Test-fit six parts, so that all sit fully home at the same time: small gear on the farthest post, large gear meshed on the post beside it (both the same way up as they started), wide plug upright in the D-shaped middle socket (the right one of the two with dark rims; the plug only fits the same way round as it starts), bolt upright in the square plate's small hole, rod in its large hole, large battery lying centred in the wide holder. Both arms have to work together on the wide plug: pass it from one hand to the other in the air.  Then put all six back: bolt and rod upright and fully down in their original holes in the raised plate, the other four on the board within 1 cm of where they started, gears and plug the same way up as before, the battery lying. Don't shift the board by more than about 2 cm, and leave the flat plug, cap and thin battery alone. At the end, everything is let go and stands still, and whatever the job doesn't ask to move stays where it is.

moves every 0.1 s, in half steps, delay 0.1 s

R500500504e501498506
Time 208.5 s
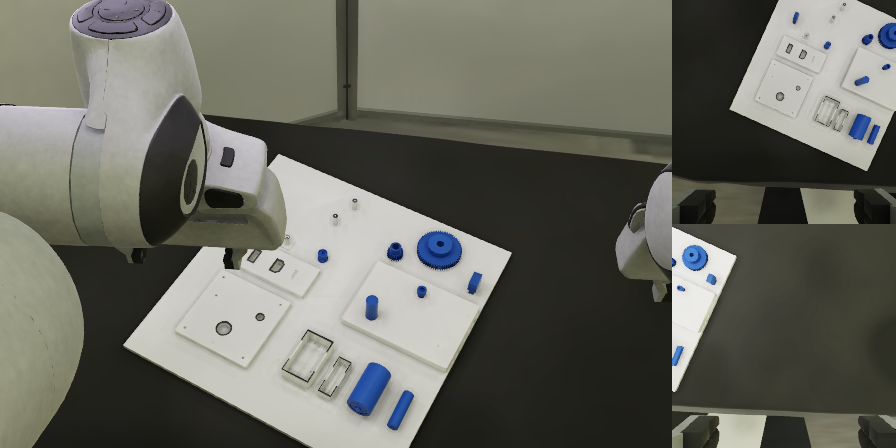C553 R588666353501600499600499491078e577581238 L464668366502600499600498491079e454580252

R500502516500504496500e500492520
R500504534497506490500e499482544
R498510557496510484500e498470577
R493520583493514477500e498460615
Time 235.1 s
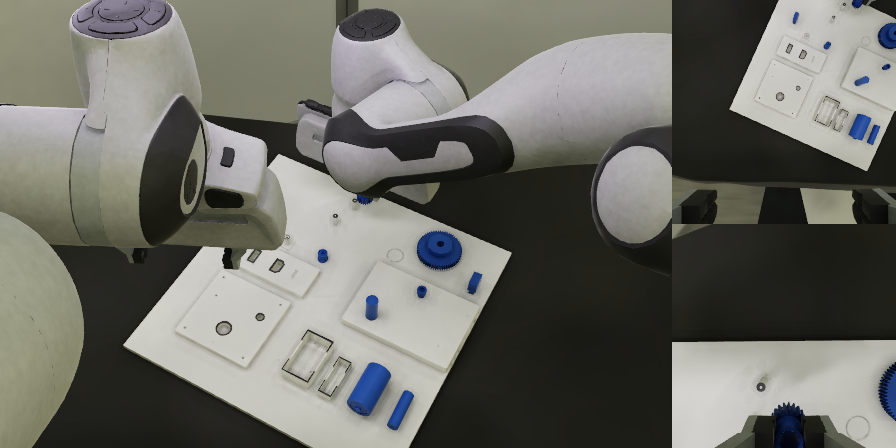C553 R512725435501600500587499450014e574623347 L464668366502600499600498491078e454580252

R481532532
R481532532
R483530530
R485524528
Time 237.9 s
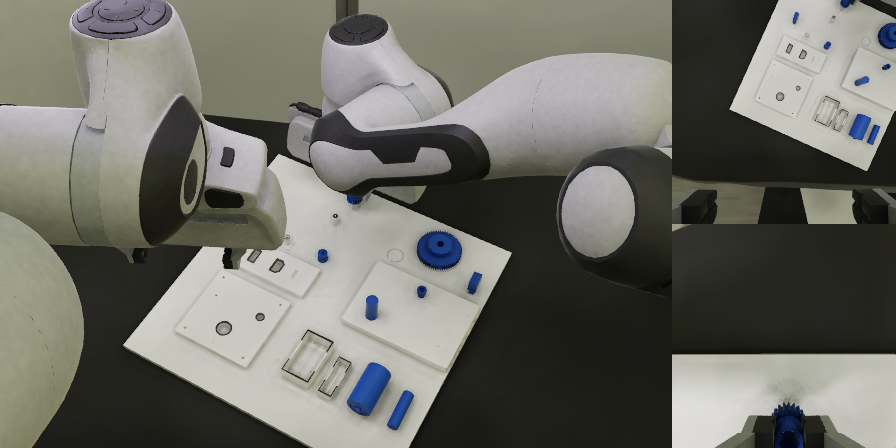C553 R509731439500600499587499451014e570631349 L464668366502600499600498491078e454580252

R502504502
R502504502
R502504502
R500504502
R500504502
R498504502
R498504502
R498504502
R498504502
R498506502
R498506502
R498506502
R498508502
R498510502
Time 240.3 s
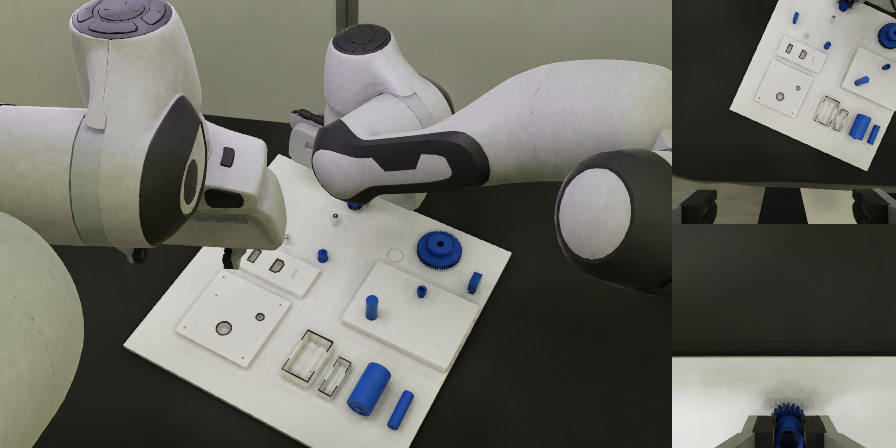C553 R509734439499600499587500450014e570633350 L464668366502600499600498491078e454580252

R500516502
R500512502
R500508500
R500504500
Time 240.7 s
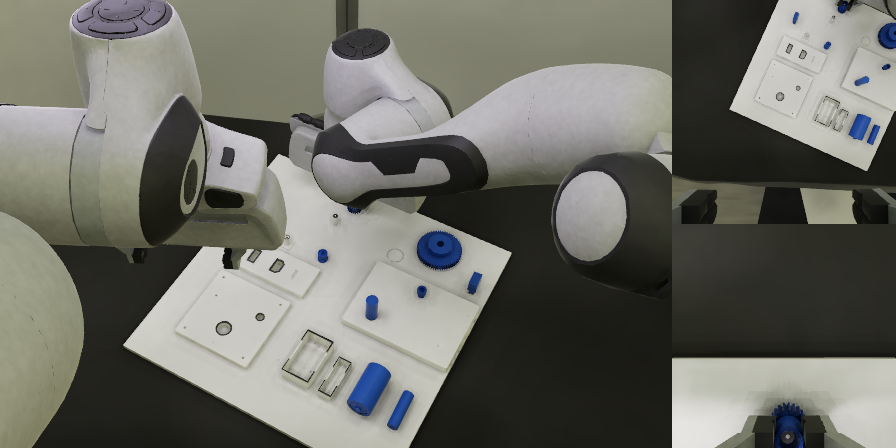C553 R509736439500600499587500451014e570634350 L464668366502600499600498491078e454580252

hold
R500502500502500498514
R500502502502500498514
R500502500502500498514
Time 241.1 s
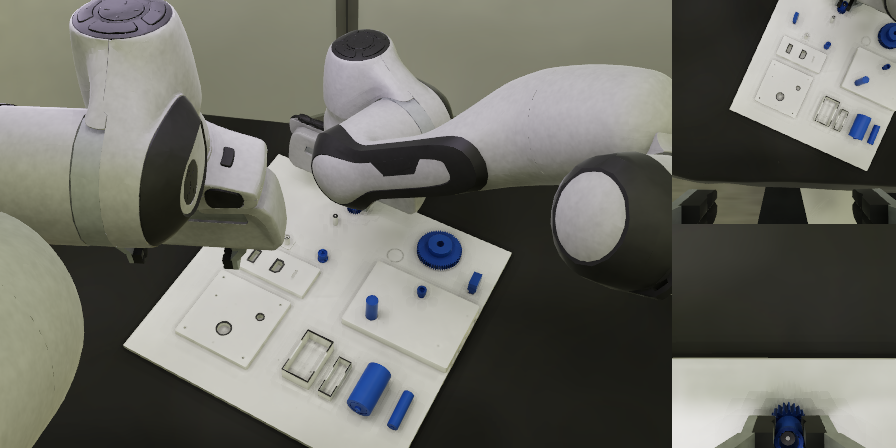C553 R509736439500600499587500451021e569634350 L464668366502600499600498491078e454580252

hold
R500496502
R500496504
R500496504
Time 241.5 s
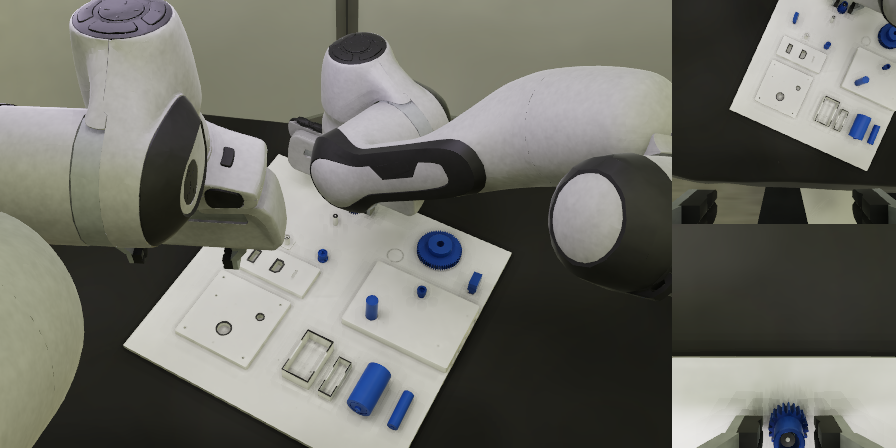C553 R509737439501600499587499451028e569635350 L464668366502600499600498491078e454580252

R500496504
R500496502
R500480502
R500464500
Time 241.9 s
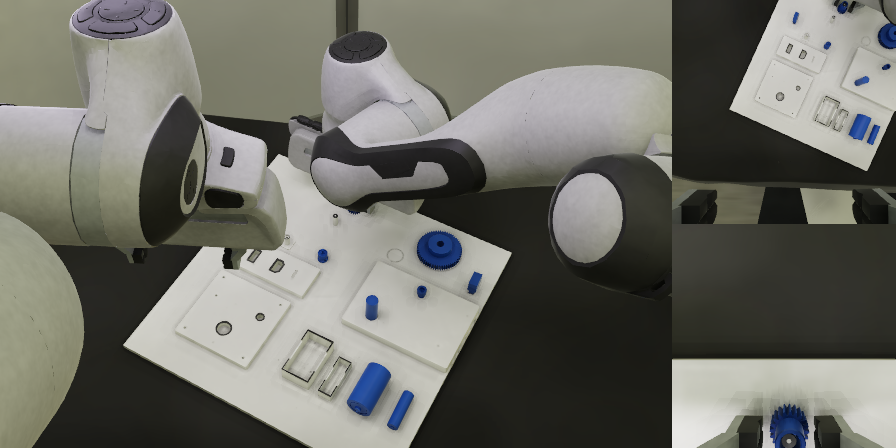C553 R509737440501600500587499451028e569634350 L464668366502600499600498491078e454580252

R506442495
R513426487
R536436464496500500508
R562452441494500501508
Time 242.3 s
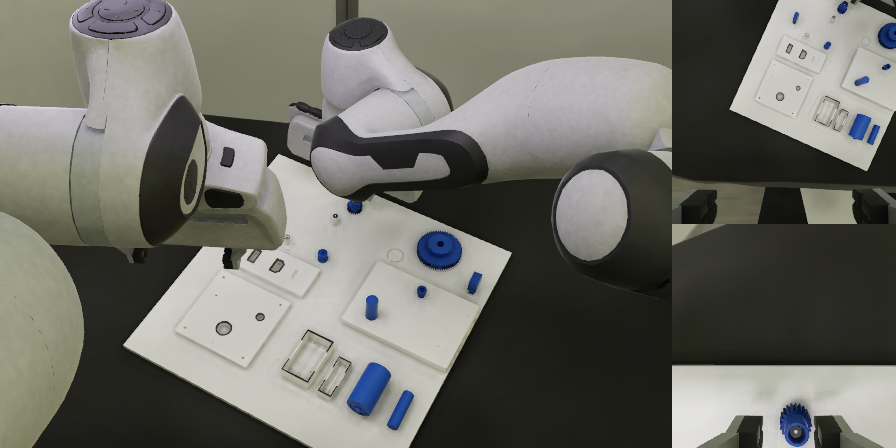C553 R509731442500600503587501451029e570631349 L464668366502600499600498491078e454580252

R573470430492500501506
R582482423492500501509
R583488417494500503509
R576488417496500502506
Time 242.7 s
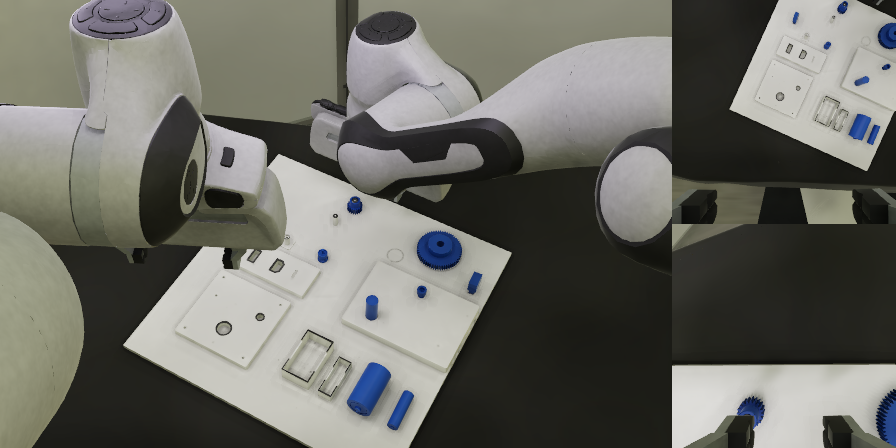C553 R518727437501600502587500450041e576623347 L464668366502600499600498491078e454580252

R572488418496498502508
R564486423496498500508
R557486429496498500506
R548486439
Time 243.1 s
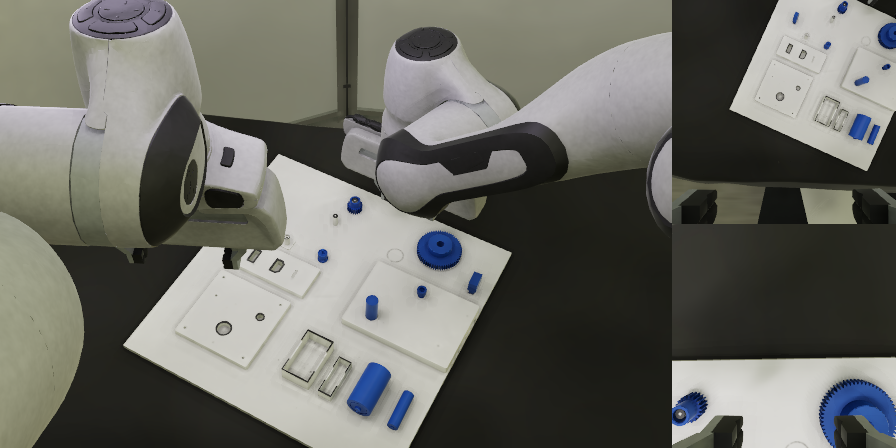C553 R528727430501600501586500449051e583616344 L464668366502600499600498491078e454580252

R537488448
R531488454
R526490459
R524490461
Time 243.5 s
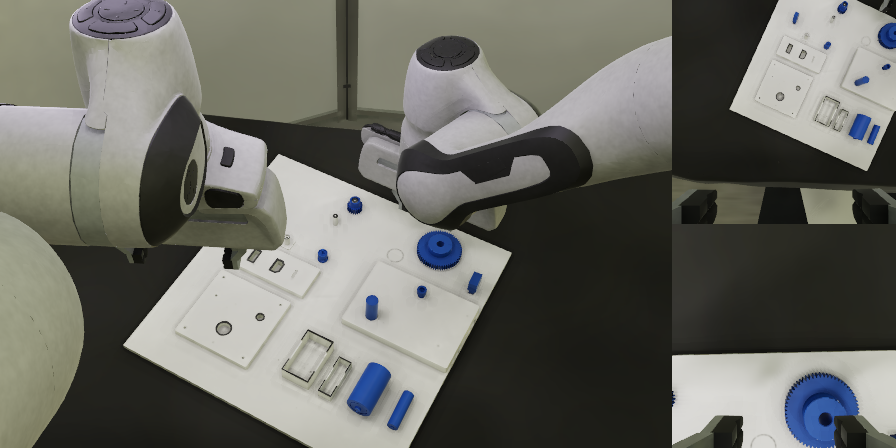C553 R533727425501600500586499449051e586612341 L464668366502600499600498491078e454580252

R522490463
R522490465
R522492465
R517492470
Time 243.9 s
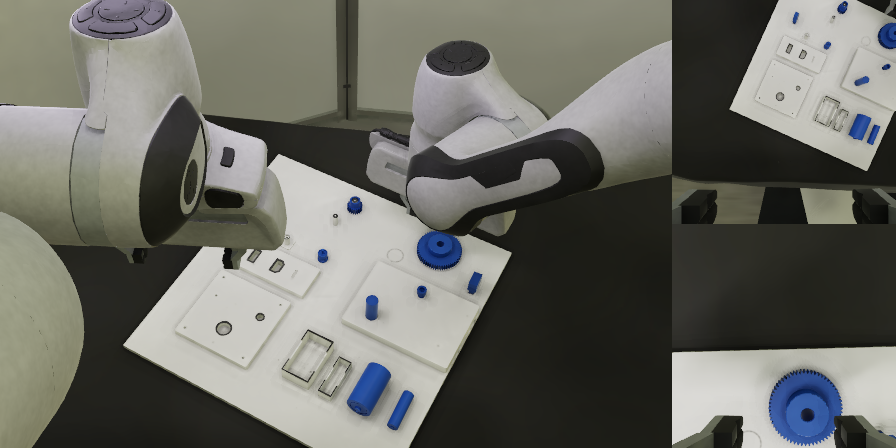C553 R535727423501600500586499448051e587610340 L464668366502600499600498491078e454580252

R513492474
R508492477
R506492479498494502500
R506492479498494502500
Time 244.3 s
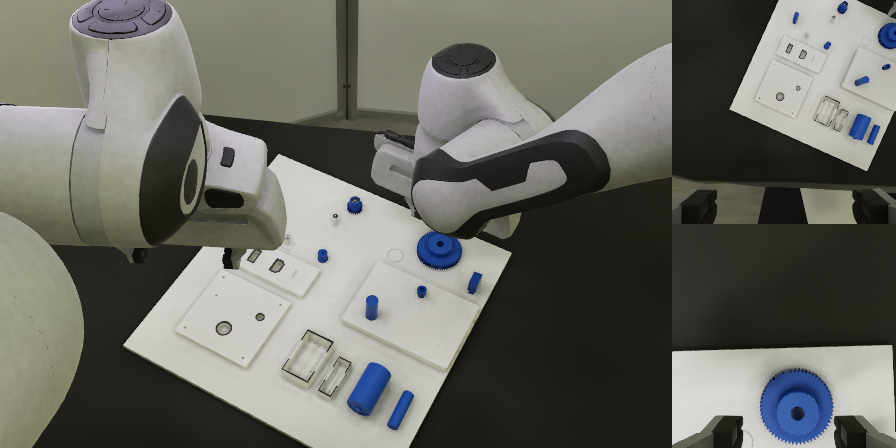C553 R537727422501600500586499448051e588609339 L464668366502600499600498491078e454580252

R506492479
R508492483
R507494487
R503496494
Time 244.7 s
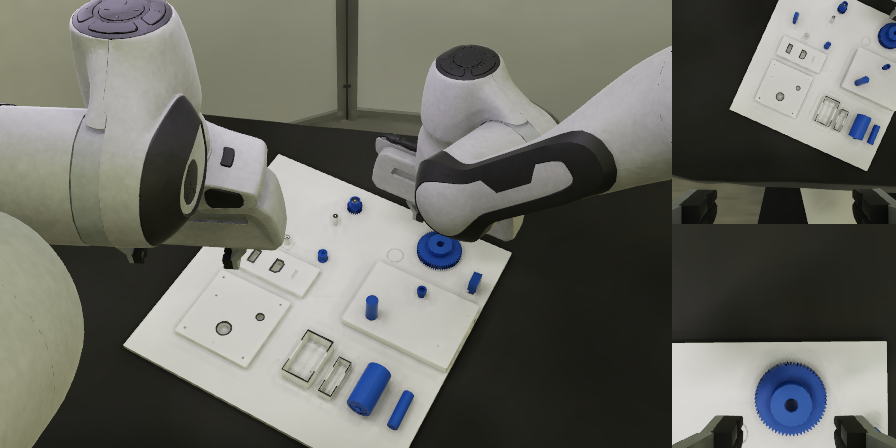C553 R538726420500600500587500450051e589608338 L464668366502600499600498491078e454580252

hold
hold
R496502502
R496502502
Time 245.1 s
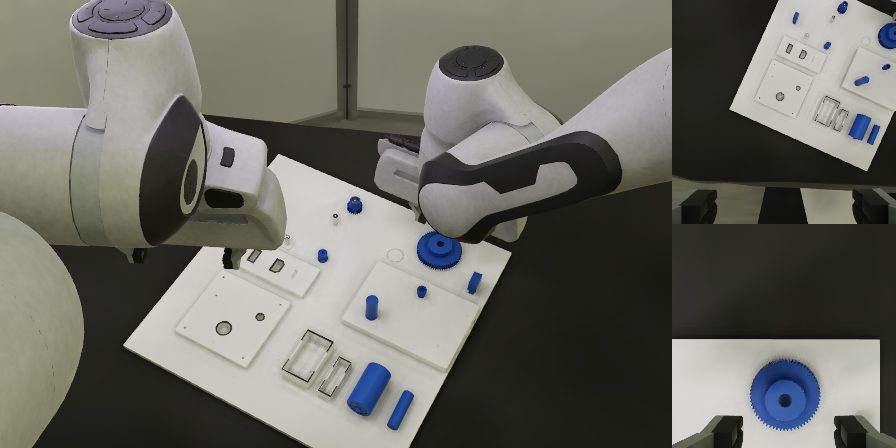C553 R538725419500600500587500451051e589607337 L464668366502600499600498491078e454580252

R496502502
R496502502
R498502502
R496502502
R498502502
R498502502
R498516502
R498530502
R498530504
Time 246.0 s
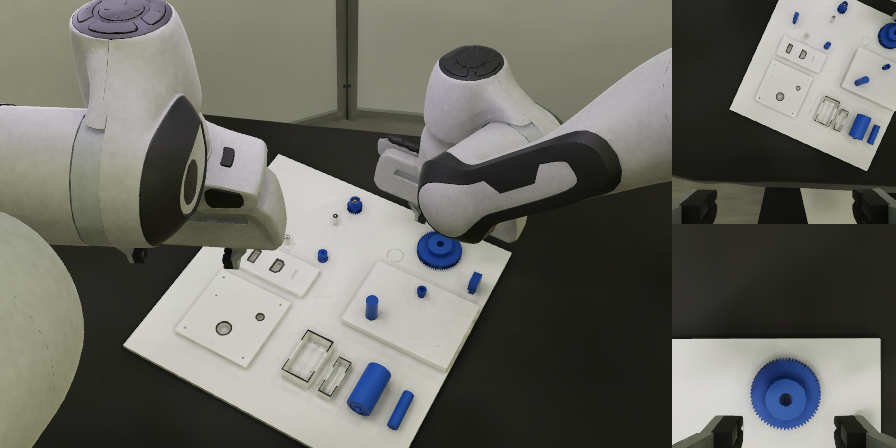C553 R538726419500600500587500450051e589607338 L464668366502600499600498491078e454580252

R498536504
R501538506
R501536508
R501534510
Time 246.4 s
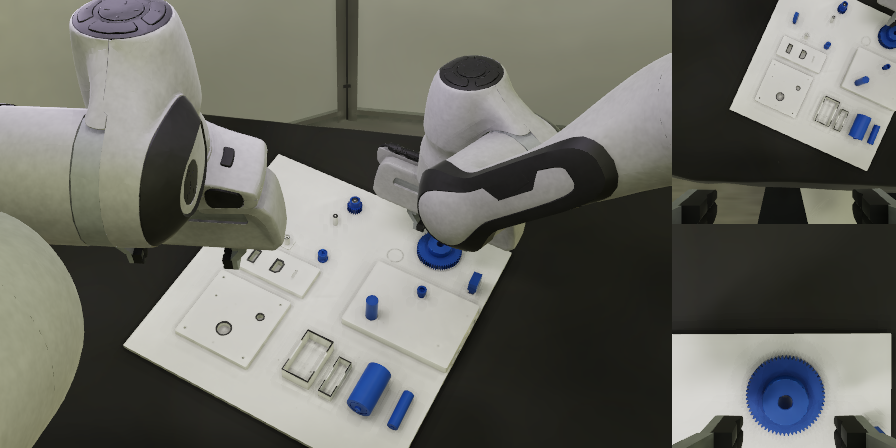C553 R538729418499600499587500450051e589609339 L464668366502600499600498491078e454580252

R501532512
R502530514
R502530514
R502528514504498496500
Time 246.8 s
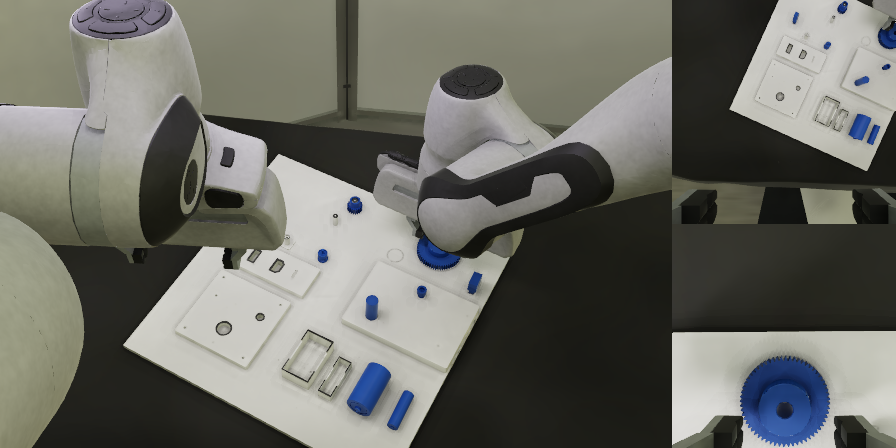C553 R537732418498600498587501450051e589610340 L464668366502600499600498491078e454580252

R501524512504500496500
R503518512504500496500
R503514512506500495500
R503510512506500495500
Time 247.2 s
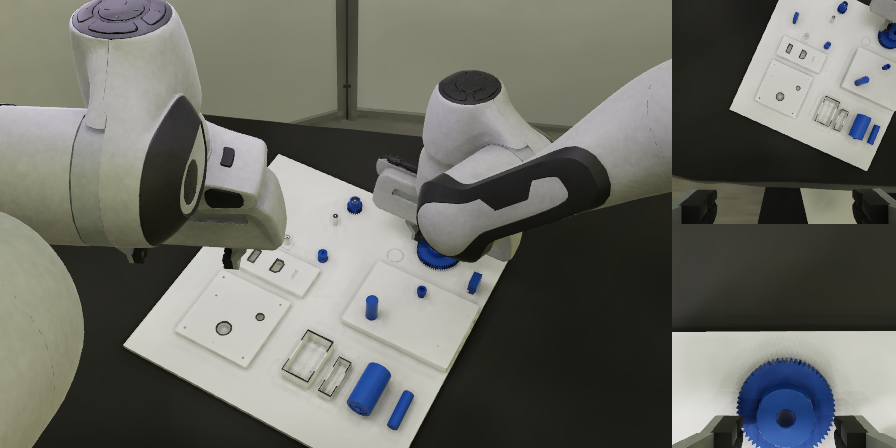C553 R537734418498600498587501450051e589612341 L464668366502600499600498491078e454580252

R503510512504500496500
R503510510
R501510510
R501508506
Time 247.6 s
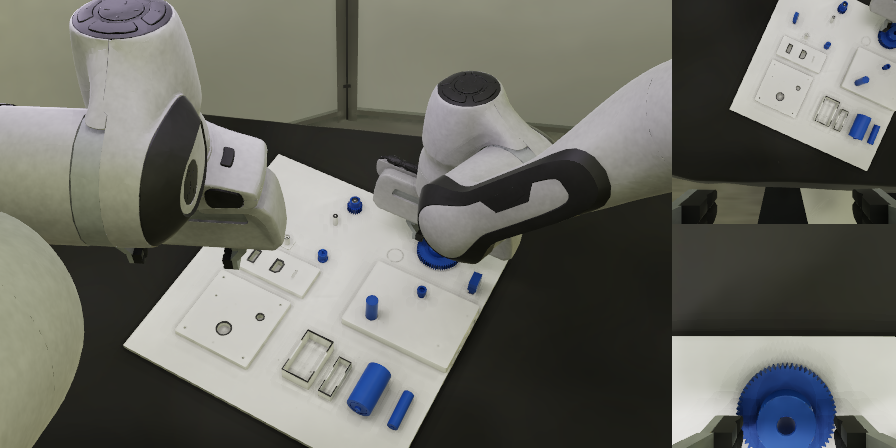C553 R538735419499600499587500451051e588612341 L464668366502600499600498491078e454580252

R500504504
hold
hold
hold
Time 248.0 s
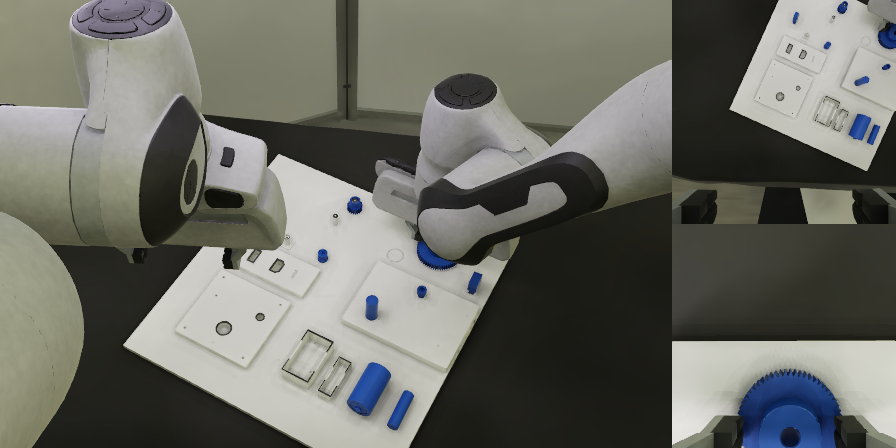C553 R538736420500600500587500450051e588613342 L464668366502600499600498491078e454580252

hold
hold
hold
R502498498500500500463
R502498498500500500463
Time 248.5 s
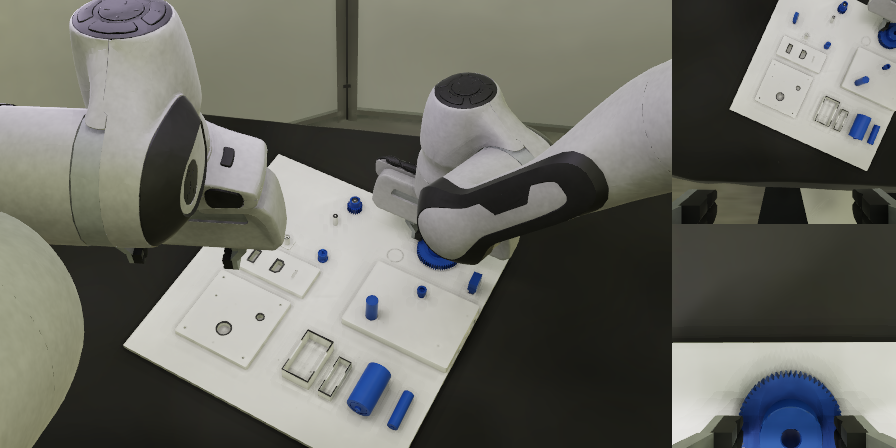C553 R538736420500600500587500450044e588613342 L464668366502600499600498491078e454580252

R502498498500500500477
R502498498500500500483
R502498498500500500483
R502498498500500500483
R500482498
R500464498
R480446504
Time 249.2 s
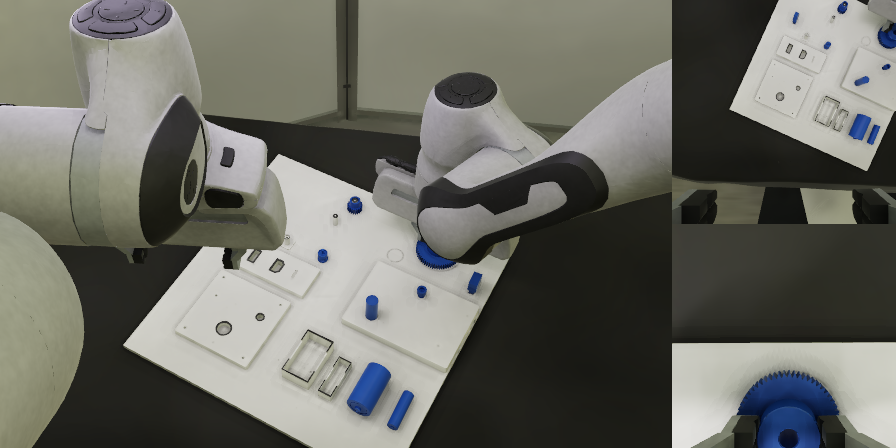C553 R538736420500600500587500450032e588613342 L464668366502600499600498491078e454580252

R459430510
R433440517
R416458523
R414478523
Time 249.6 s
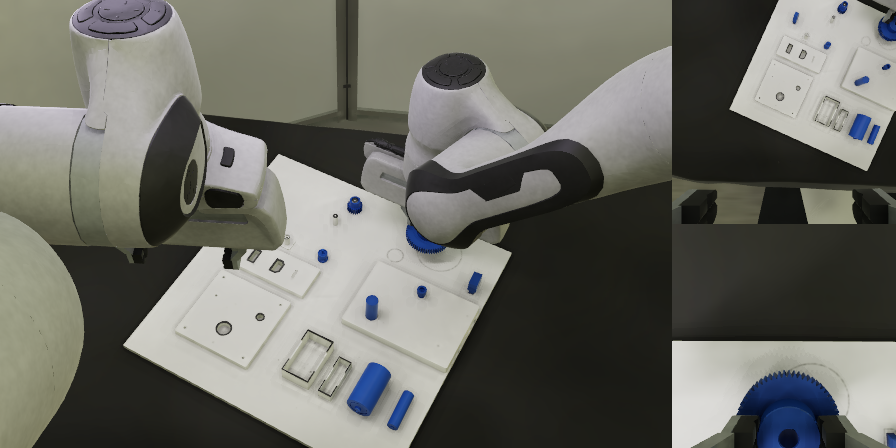C553 R532728422500600502587501451032e586611341 L464668366502600499600498491078e454580252

R408494526
R405504532494502503490
R411508534494502503490
R415510535494504503490
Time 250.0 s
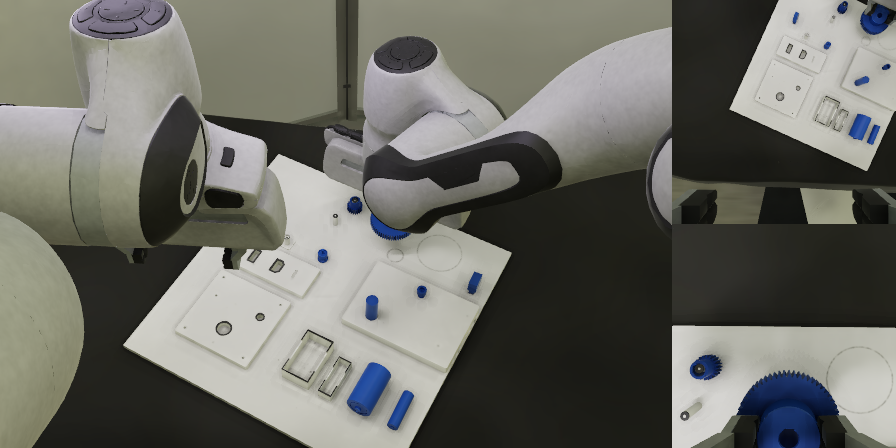C553 R520725425501600503588500452032e580613342 L464668366502600499600498491078e454580252

R425512534494504503490
R435510531494504503490
R445510528494504503490
R454508525494502503490
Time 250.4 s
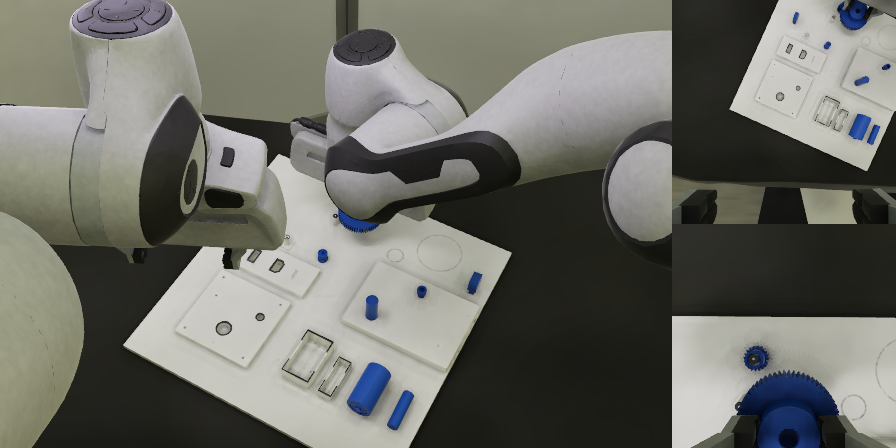C553 R510726429501600502587500451032e574619345 L464668366502600499600498491078e454580252

R468506518494502503490
R473510515494502503490
R479514512494502503490
R479516510494502503490
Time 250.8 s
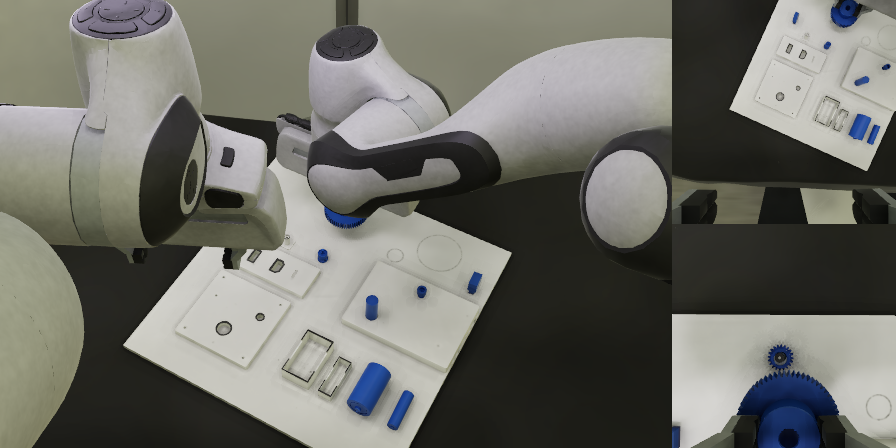C553 R505727431501600502587500451032e571622346 L464668366502600499600498491078e454580252

R477516509494502503490
R477516509494502503490
R477516509494502503490
R481512508494502503490
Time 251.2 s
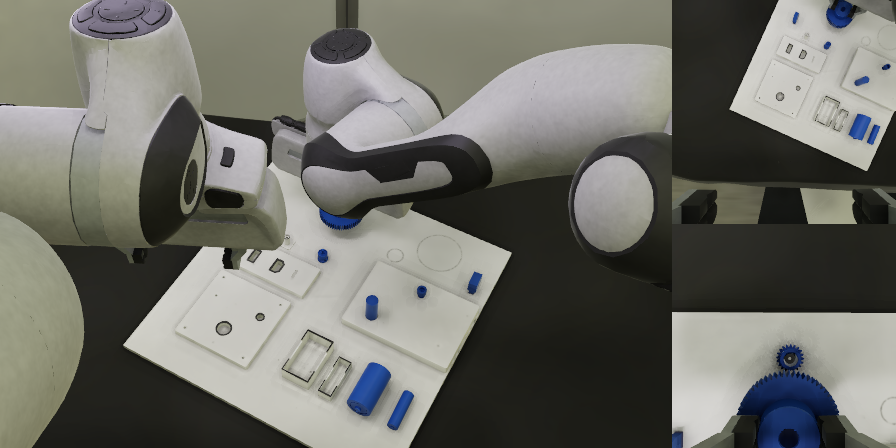C553 R504729432501600502587500451032e570625347 L464668366502600499600498491078e454580252

R485508506
R489504505
R490502503
R492500503
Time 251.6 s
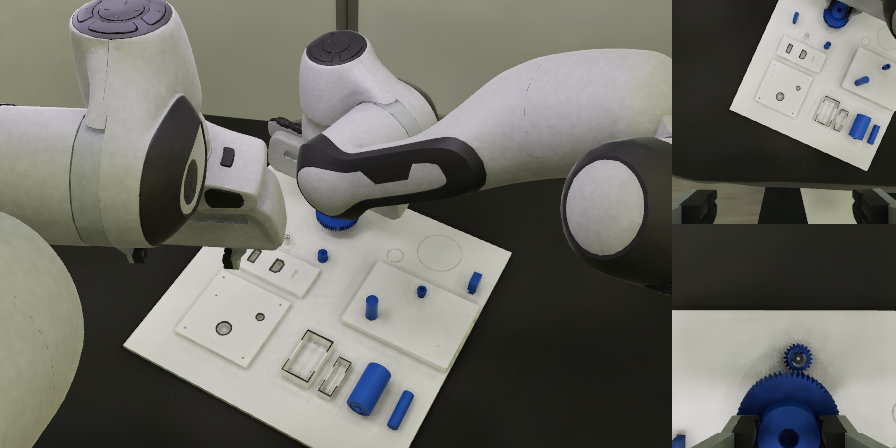C553 R503730432501600502587500451032e569626348 L464668366502600499600498491078e454580252

R492500501
R492500501
R494502501
hold
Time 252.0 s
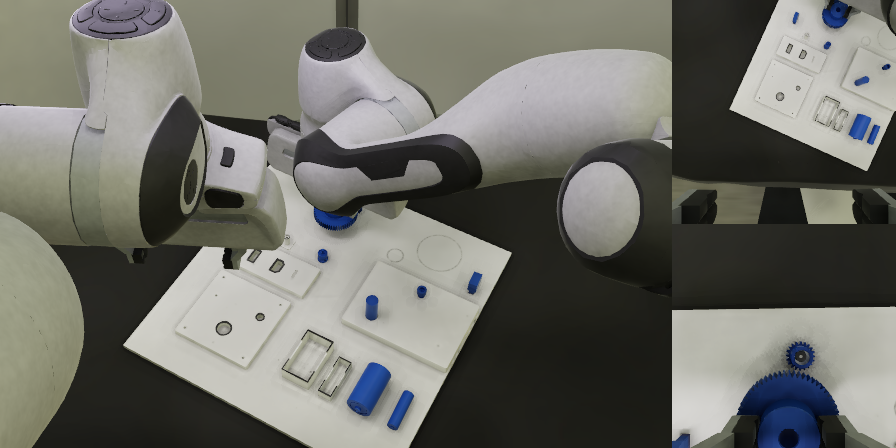C553 R502730432500600500586500449032e568627348 L464668366502600499600498491078e454580252

hold
hold
hold
hold
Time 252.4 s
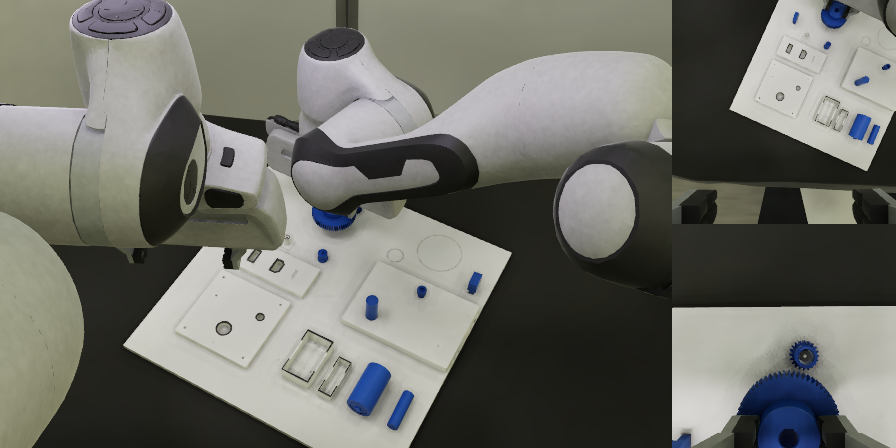C553 R501730433500600499587500450032e568628348 L464668366502600499600498491078e454580252

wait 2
R502500500
R502502500502498500490
R502504500
R502506500
R502506500
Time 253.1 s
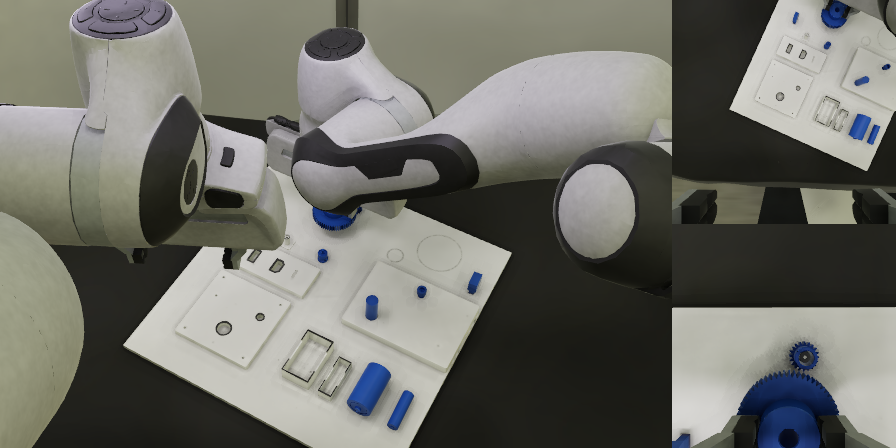C553 R501730433500600499587500451032e568628348 L464668366502600499600498491078e454580252

R502506500
R500506500
R500506500
R500506500
R500504500
hold
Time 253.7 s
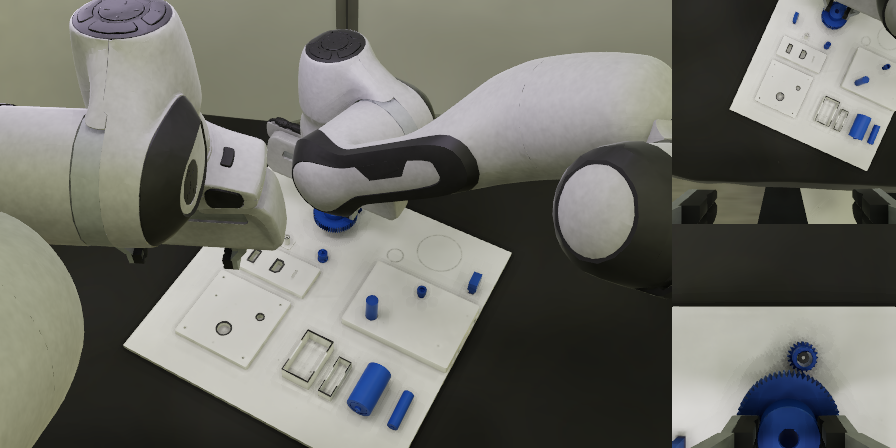C553 R502731432500600499587499451032e568628348 L464668366502600499600498491078e454580252

R498502502
R498504500
hold
hold
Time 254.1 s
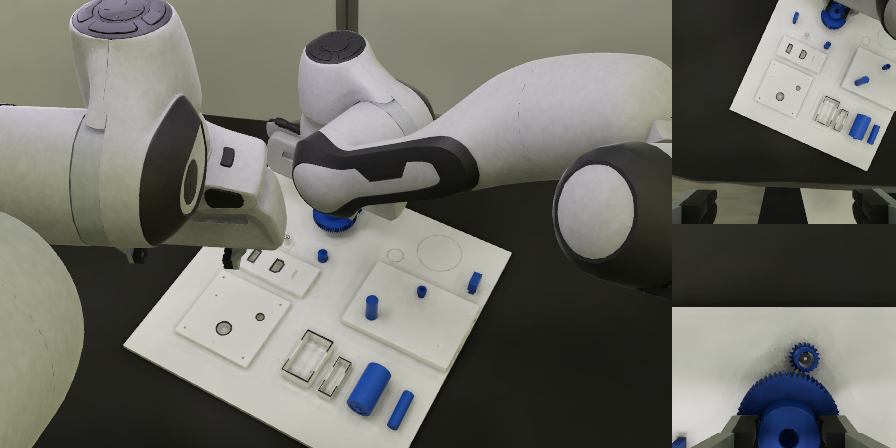C553 R502731433500600500587500451032e568628348 L464668366502600499600498491078e454580252

hold
R502502500
hold
R502508500
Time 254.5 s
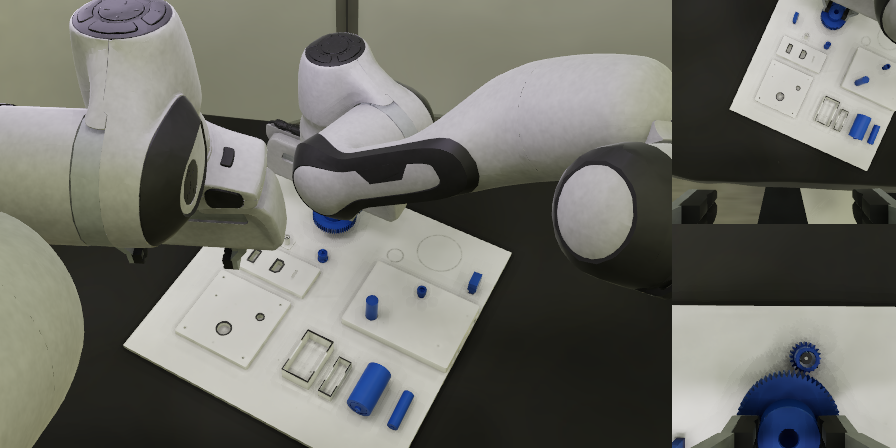C553 R502732433500600500587500451032e568628348 L464668366502600499600498491078e454580252

R500512500
R500516500
R498520500
R498514500
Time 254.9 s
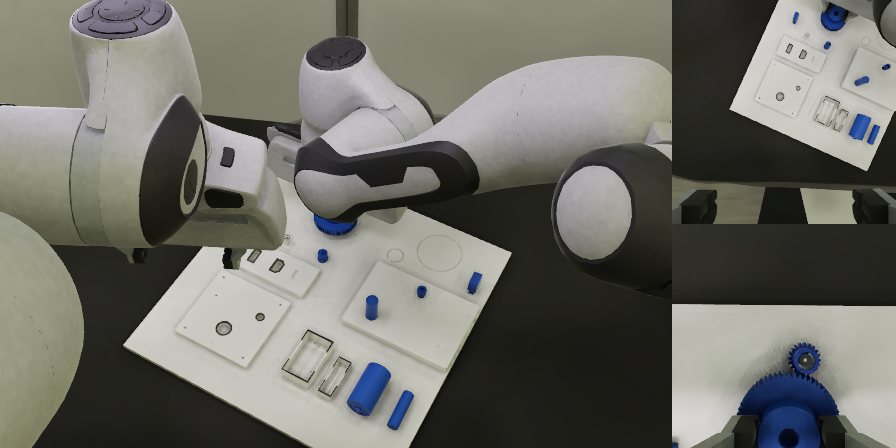C553 R502733432500600500588500452032e568629348 L464668366502600499600498491078e454580252

R498508502
R498504502
hold
R498508502
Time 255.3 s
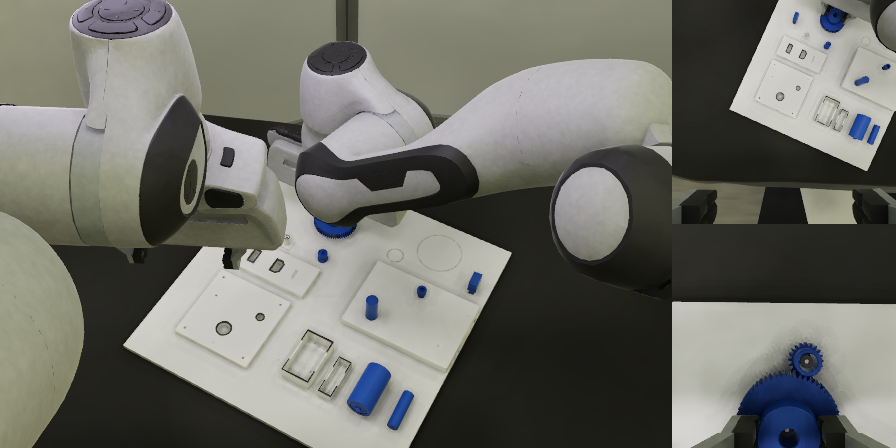C553 R502734432500600500588500452032e568630349 L464668366502600499600498491078e454580252

R498514502
R498514502
R498512502
R498508500
R498506500
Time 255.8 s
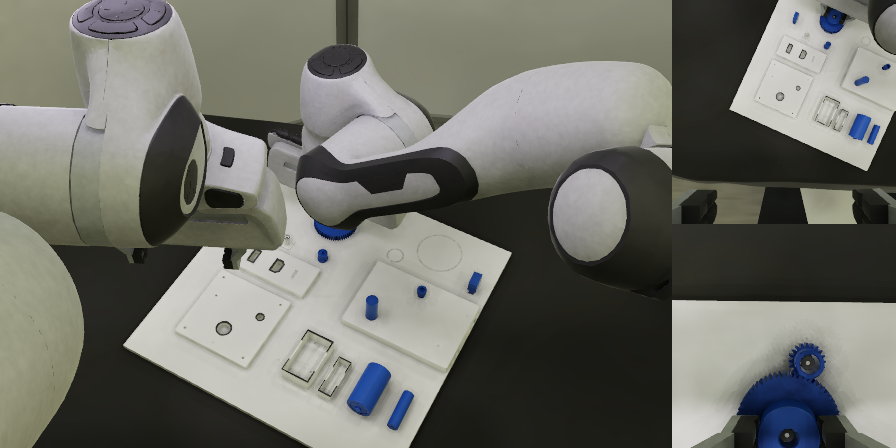C553 R502736432500600501588501452032e568630349 L464668366502600499600498491078e454580252

R498504500498502500514
R498502502498502500512
R500502500498502500511
R500500502
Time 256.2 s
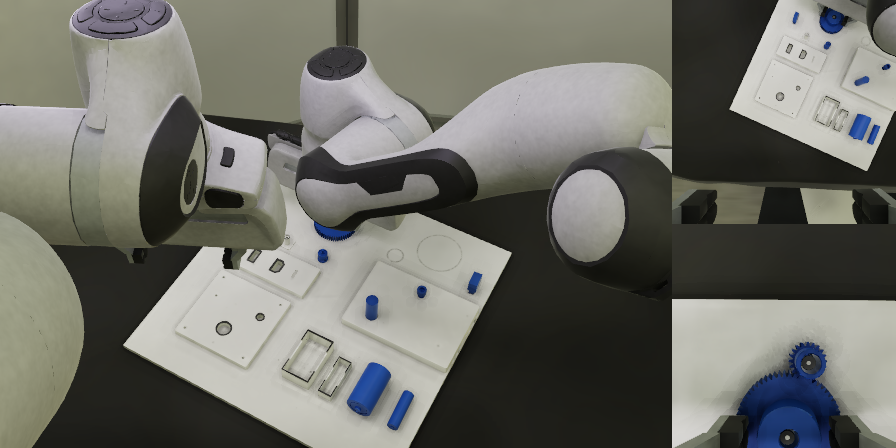C553 R502736432500600500587501451045e568631349 L464668366502600499600498491078e454580252

R500496502
R500494502
R500496500
R500496498
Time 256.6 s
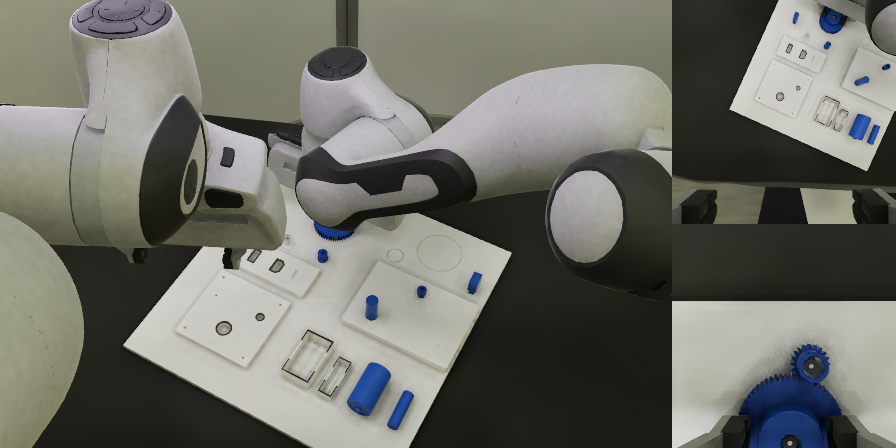C553 R502737433499600500587501451043e567631349 L464668366502600499600498491078e454580252

R500478498
R500458496
R519444486494500503500
R537434474489498505500
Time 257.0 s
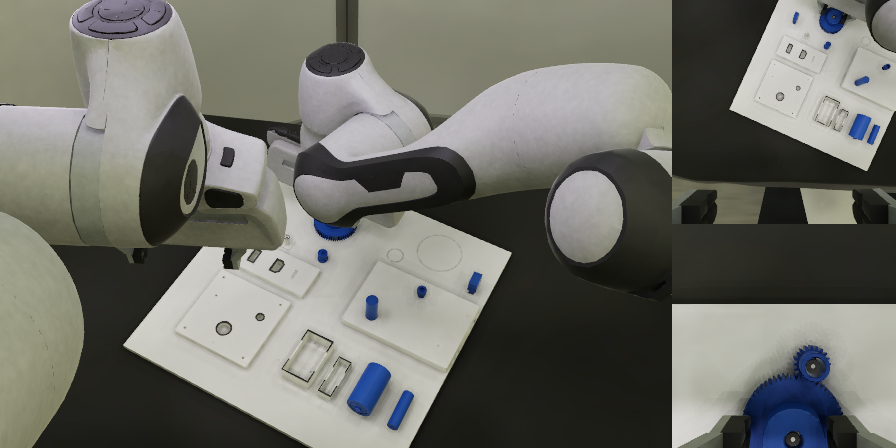C553 R501735433500600500587500451043e568631349 L464668366502600499600498491078e454580252

R566446459483498508500
R588462442477496513500
R599476433473494515500
R600486425471494515507
